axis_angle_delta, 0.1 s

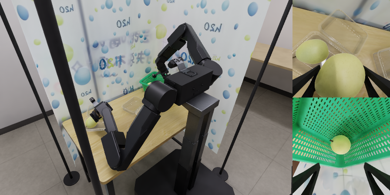R 426 -312 143, -24 -43 -87, 87 -50 1, 93. L 403 343 109, 61 -22 -76, 1 -96 29, 87. Camera -484 703 864, 63 -53 -56, -65 -76 0

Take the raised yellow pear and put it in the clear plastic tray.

right position: -0.6 -1.0 -2.2; gripper: 9.4
left position: -0.1 0.2 -1.9; rotation: 0.79 0.17 0.59 4.3; gripper: 8.0
